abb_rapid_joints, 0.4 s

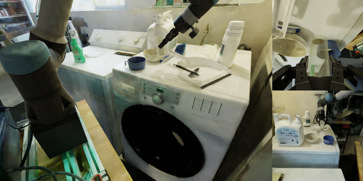R joints -197 -60 86 -82 -63 32, 572 81 137, -35 58 -74, -85 -53 -2, 43. Camera 77 -495 337, 40 74 -54, 86 -51 -5
MoveAbsJ [-197.0,-59.8,86.3,-82.1,-63.2,31.9], vmax, fine, tool0;
g_MoveTo 43.0;

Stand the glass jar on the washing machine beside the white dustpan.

MoveAbsJ [-200.1,-51.6,85.8,-81.0,-60.3,27.9], vmax, fine, tool0;
g_MoveTo 3.1;
